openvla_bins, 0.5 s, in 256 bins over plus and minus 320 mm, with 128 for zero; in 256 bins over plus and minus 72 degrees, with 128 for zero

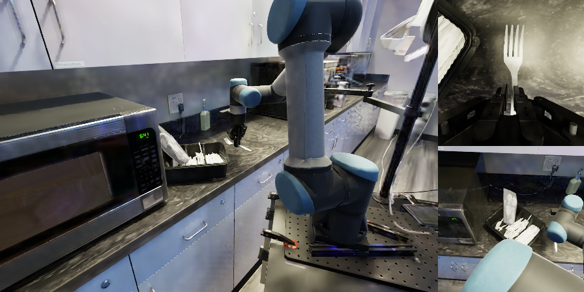R 90 -15 1050, 2 91 41, 69 -31 65, 9. Camera 493, -2 -91 -41

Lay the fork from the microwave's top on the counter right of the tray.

128 132 129 128 128 128 0
